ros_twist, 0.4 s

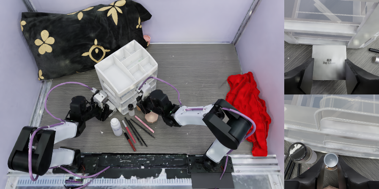R 288 13 77, 60 66 -44, 74 -67 0, 21. L 276 174 48, 64 -63 -44, -70 -71 0, 49. Camera -174 -10 966, 49 1 -87, -1 -100 -1

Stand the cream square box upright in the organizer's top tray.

right_twist: {linear: {x: -0.021, y: -0.021, z: 0.060}, angular: {x: -0.04, y: 0.03, z: -0.01}}
right_gripper: {position: 0.000}
left_twist: {linear: {x: 0.000, y: 0.000, z: 0.000}, angular: {x: 0.00, y: 0.00, z: 0.00}}
left_gripper: {position: 0.007}
